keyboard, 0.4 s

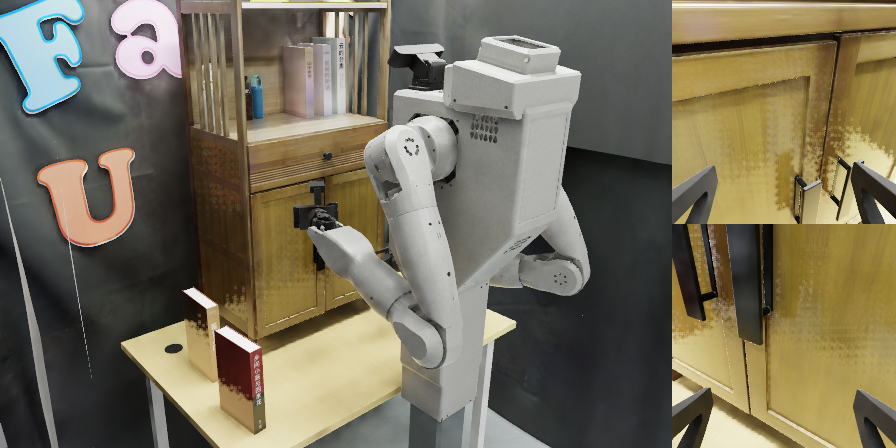R 108 802 1827, -94 9 34, 34 0 94, 86. L -69 569 1682, -18 7 98, 98 0 18, 84. Camera 1067, 0 34 94, 100 0 0

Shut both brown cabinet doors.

R> s1 z4 L> a1 s1 z6
